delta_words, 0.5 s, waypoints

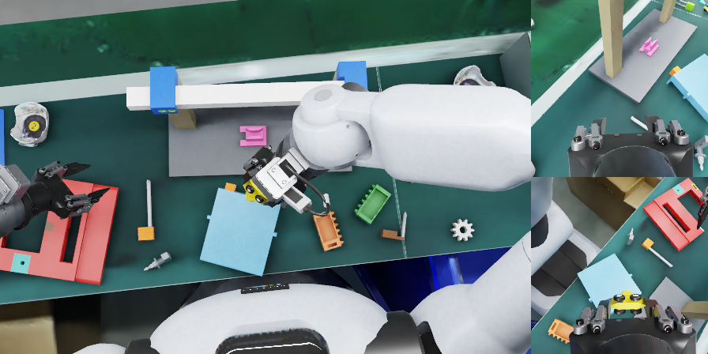R -15 1004 146, -34 93 -13, -69 -16 71, 46. L -307 1104 184, 47 80 37, 66 -4 -75, 56. Camera 1273, 0 99 17, 100 0 0

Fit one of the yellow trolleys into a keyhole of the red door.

R right 0 close 46 L left 106 down 104 near 65 tipnear 5 ccw 35 tipleft 5 open 1
